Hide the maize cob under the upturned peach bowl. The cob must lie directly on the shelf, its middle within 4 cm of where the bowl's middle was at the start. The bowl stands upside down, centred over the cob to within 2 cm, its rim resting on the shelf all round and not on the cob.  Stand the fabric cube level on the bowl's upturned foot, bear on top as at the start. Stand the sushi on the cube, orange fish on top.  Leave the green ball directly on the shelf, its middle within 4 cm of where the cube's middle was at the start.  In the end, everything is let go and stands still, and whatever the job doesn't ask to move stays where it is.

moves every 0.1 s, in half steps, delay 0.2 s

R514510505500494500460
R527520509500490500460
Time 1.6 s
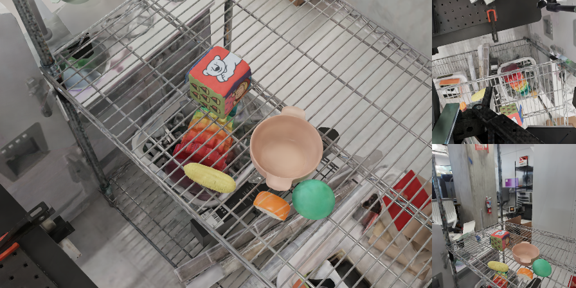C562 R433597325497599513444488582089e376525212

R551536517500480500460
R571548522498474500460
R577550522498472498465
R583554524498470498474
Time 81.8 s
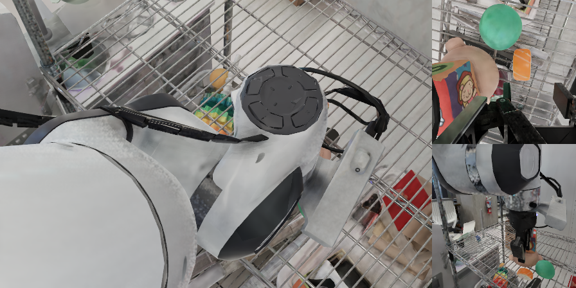C562 R522682326507598516451518415053e458544248

R508524508504496492500
R509524510504498492500
R509522510504498494500
R507514512504498494500
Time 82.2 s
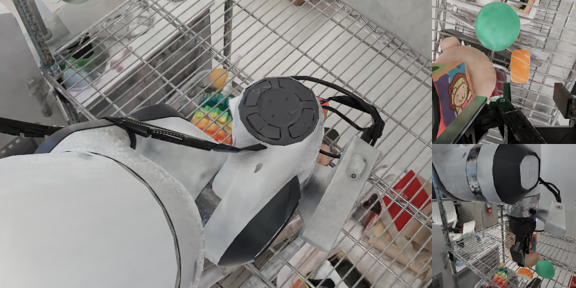C562 R522685325507598517452518414053e459546248

R509508512504500494500
R511504511504500494500
R511504509504500494500
R511504509504500494500
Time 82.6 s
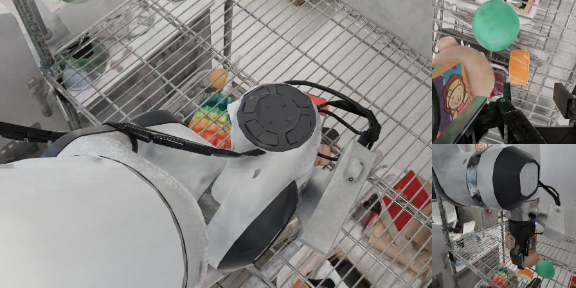C562 R521686325507598517452518414053e460547249

R509504510502500494500
R504504508
R502502506
hold
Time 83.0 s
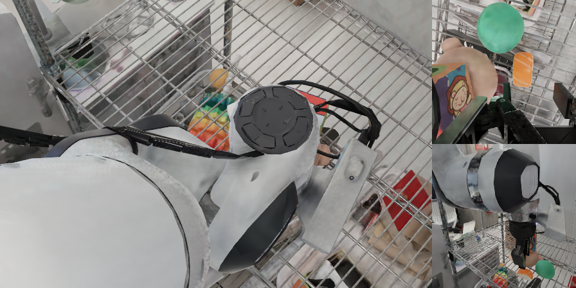C562 R523687326510598518453520414053e460547249

hold
hold
hold
hold
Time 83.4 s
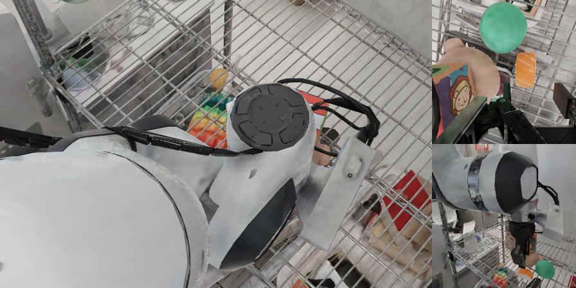C562 R523687327510598518453521414053e460548250

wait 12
R500514500
R502528502
R504552508
R507566514502498500500
R509560518
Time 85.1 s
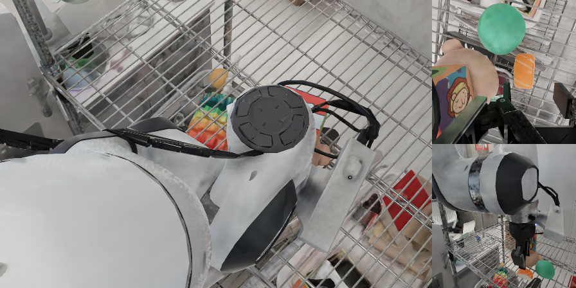C562 R523689326510598517453520414053e461549250

R511556519
R515548519
R515542517
R515538517
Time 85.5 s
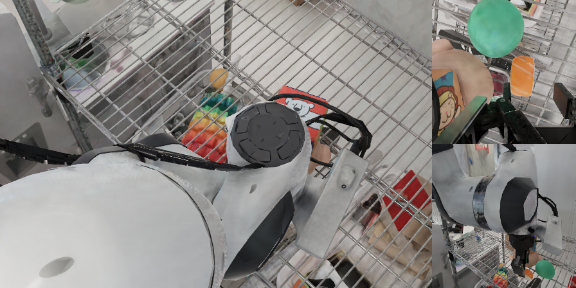C562 R523697327509598518454520414053e464554252

R511530515
R511526513
R511524513
R511524511
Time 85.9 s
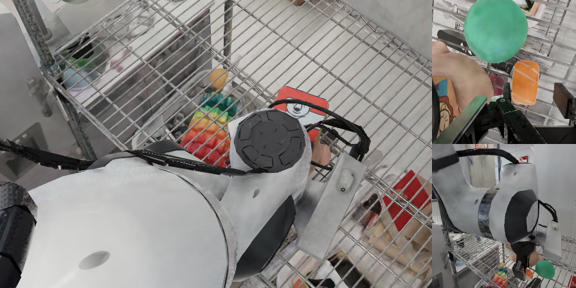C562 R523701328509598518454520414053e466557254

R511526511
R511524511
R509520512
R509514510
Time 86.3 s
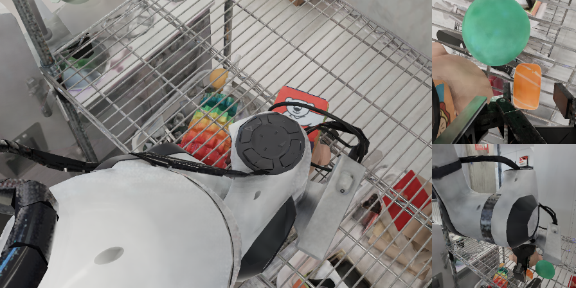C562 R524703329509598518454520414053e467559255

R509510510
R508506508
R506506508
R506506506
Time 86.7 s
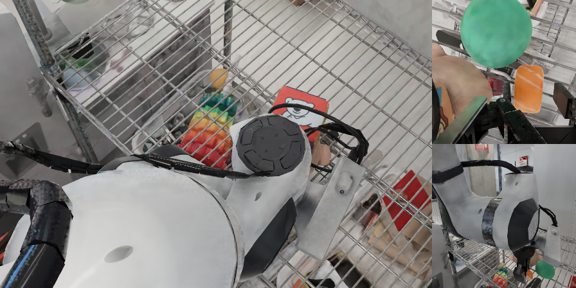C562 R524704329509598518454520414053e467560256

R504506506
R502506504
R502504502
hold
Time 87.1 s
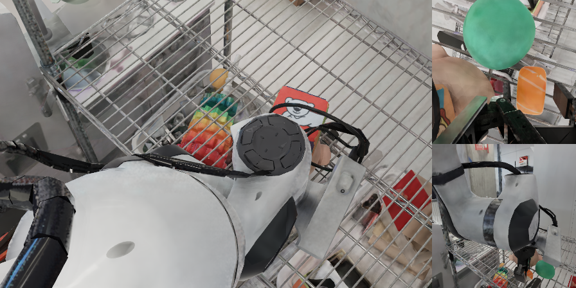C562 R525705330510598518454521414053e467561256

hold
hold
hold
hold
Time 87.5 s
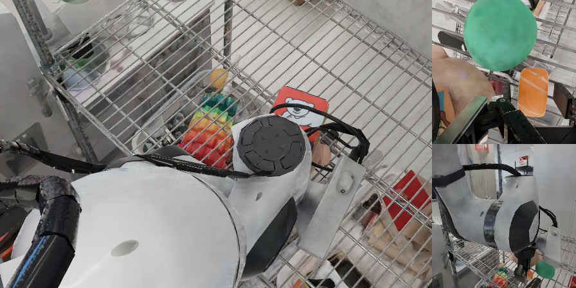C562 R525705330510598518454521414053e468561257

R498498500500500500460
R498498500500500500460
R498498500500500500460
R498498500500500500460
R498498500500500500469
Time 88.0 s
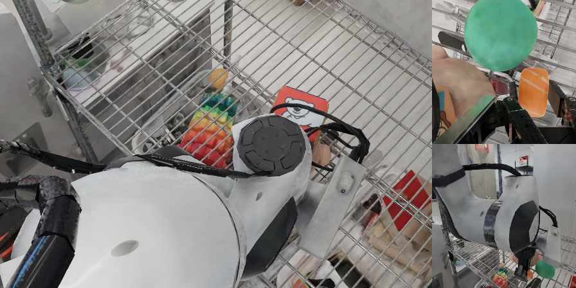C562 R525705330510598518454521414032e468561257

R498498500498500500470
R498498498498500500470
hold
hold
hold
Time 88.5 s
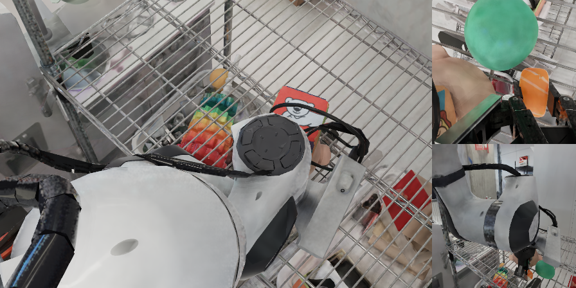C562 R525705330510598519454521414031e467561257

hold
R500484496
R500468496
R500432496
R498402496
R492372492
R485354487
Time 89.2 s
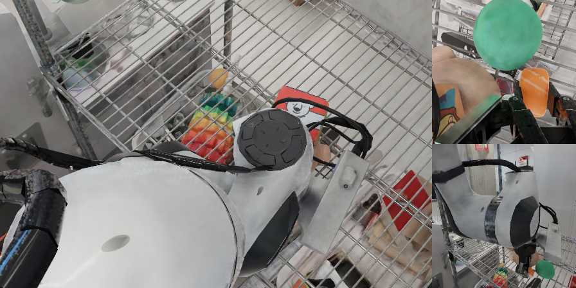C562 R527700332512598519454522414031e466558255

R482352495498500506490
R482356507498498506490
R486388533498496506490
R491420553498496506490
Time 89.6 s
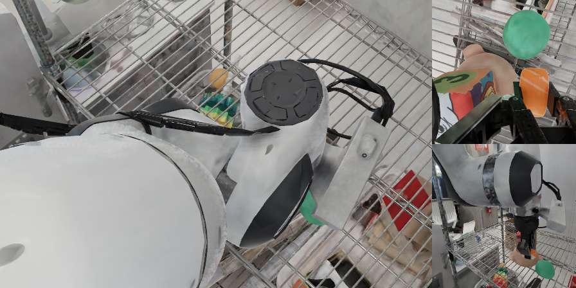C562 R529679334513597518452522415031e460548252

R497448564500494508490
R508462578500496508490
R514468581502496508490
R516474581502498508490
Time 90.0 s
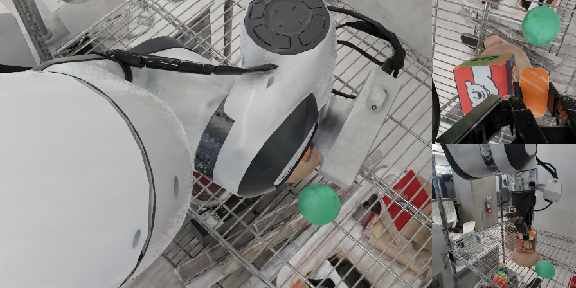C562 R528668341513598517453521414031e456544253

R514486565505500510490
R511508555505500510490
R510522546505500510490
R510530542503500510490
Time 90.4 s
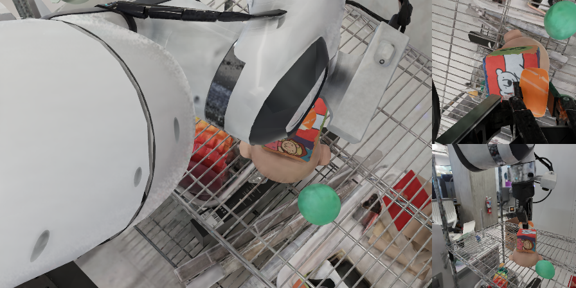C562 R530663350514598517455521413031e456546256

R510530538502502508490
R508524530502502508490
R505524522502502506490
R505524512
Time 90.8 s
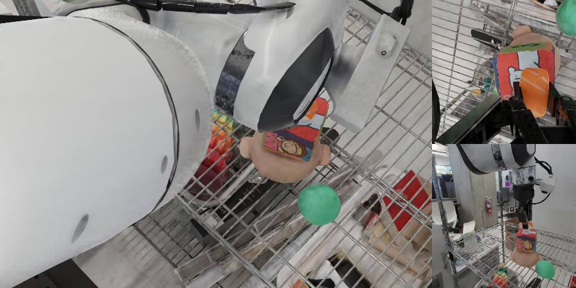C562 R531666355512598518454521414031e459550259

R504524508
R504520508
R506520508
R507520510
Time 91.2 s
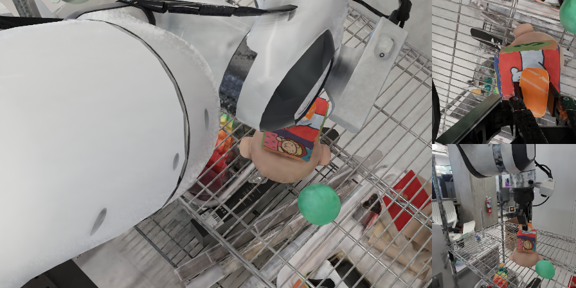C562 R531668355511598517453521414031e460551260

R507518510
R507514510
R507510510
R507508510
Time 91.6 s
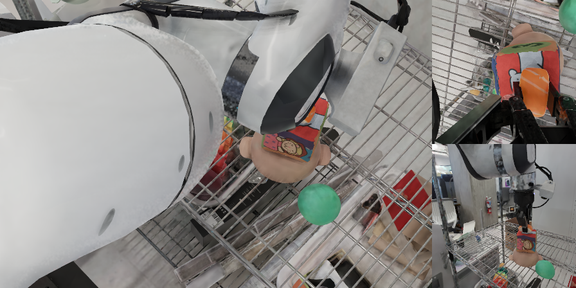C562 R531670355511598517453520414031e460552260

R505506510
R502506508
R500504506
hold
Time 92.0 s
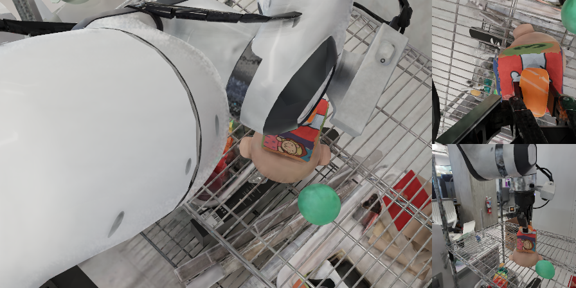C562 R532671356511598518453521414031e461553261

hold
hold
R498496500
R498498500
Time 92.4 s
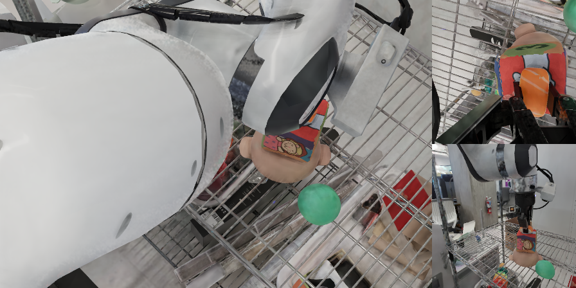C562 R532671356511598518453521414031e461554261

R496498500
R496498500
R496498498
R496498498
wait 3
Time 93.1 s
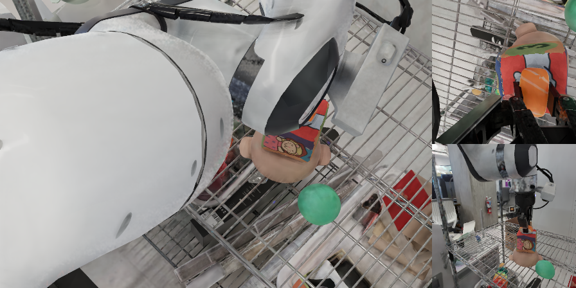C562 R532671357510598518453521414031e461554261

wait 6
R498498496498500500522
R498498496498500500522
R498498496498500500522
R498498496498500500515
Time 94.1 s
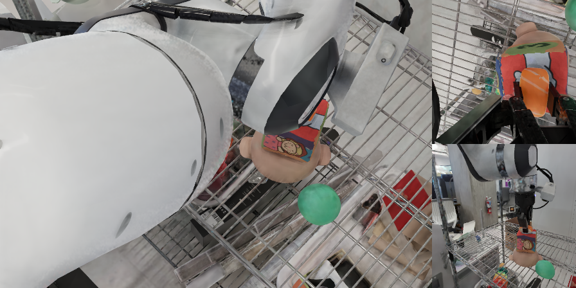C562 R532671357510598519453521414038e461554261

R498498496498500500506
hold
hold
hold
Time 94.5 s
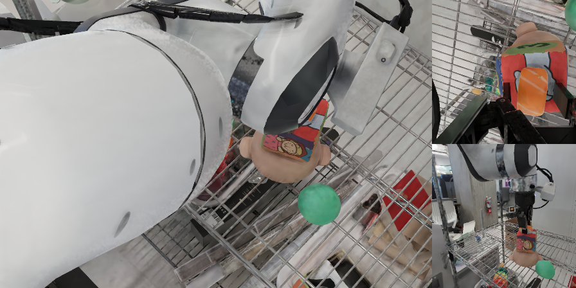C562 R532671356510598518453521414053e461554261

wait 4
R500484496
R500468494
R505450474498500502500
R508438456494500504500
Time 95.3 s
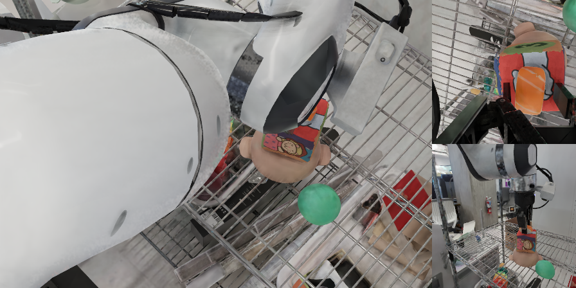C562 R532670356510598518453520414053e460553260

R518464433490500507500
R526496422486500509500
R530526422486500509500
R534544426487502511536
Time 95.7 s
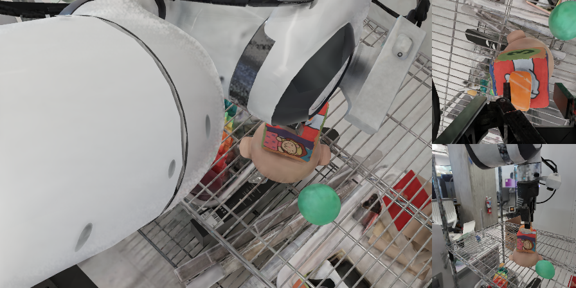C562 R534663348508599512452515414053e459549257

R538552430487502511536
R541552440489502511533
R536542466494500508525
R535544482496500506516
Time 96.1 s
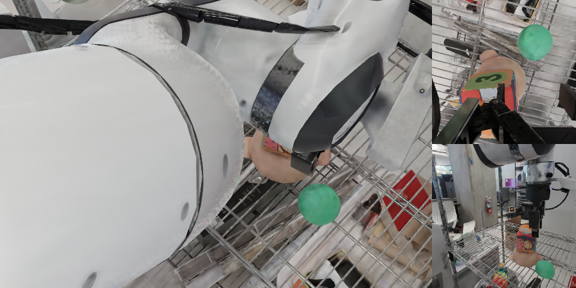C562 R537668334503600503450505413073e460550255

R532546492498500504507
R530548496
R528546498498498502500
R528542500
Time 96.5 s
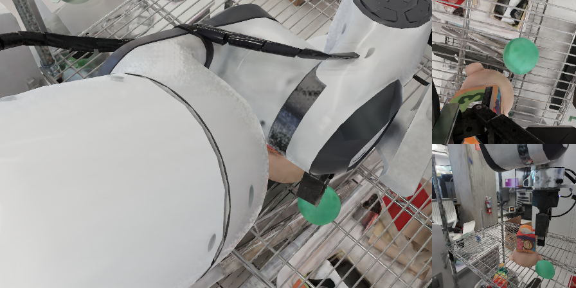C562 R540672329501600501449501414089e462552255

R526538505
R525536509
R525536511
R525536513
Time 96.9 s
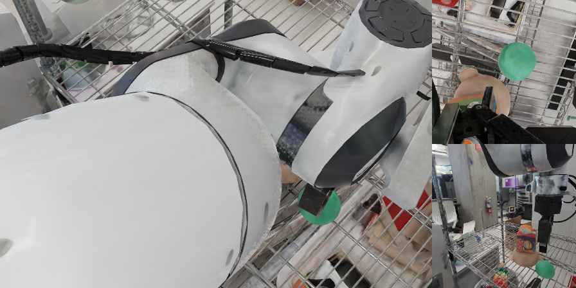C562 R540676327499600500449500414089e464554255

R525536513
R527532515
R527526515
R529522516
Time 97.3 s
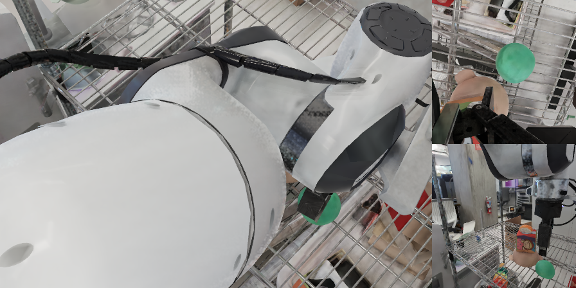C562 R540679327498600500449499414089e464555255

R529518516
R529518514
R527518515
R523518513
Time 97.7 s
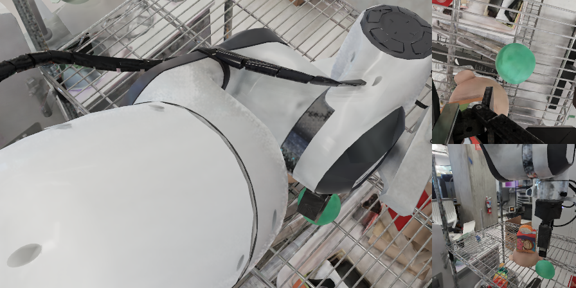C562 R540679327498600500449499414089e465556255

R517516511
R510510507
R506502504
R502496500
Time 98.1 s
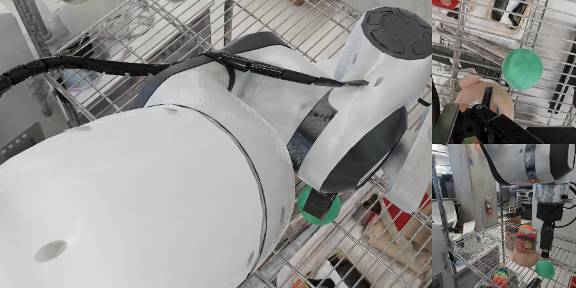C562 R543682329500600500450500413089e466559256

R500494498
R498494498
R496496496
R496496496
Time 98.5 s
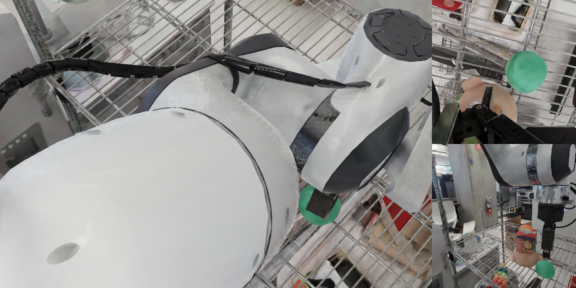C562 R544682329500600500450501413089e467559257

R494496496
R494496496
R494496496
R494496496
R494496496
R494496496
R494498496
R494498496
R496500498
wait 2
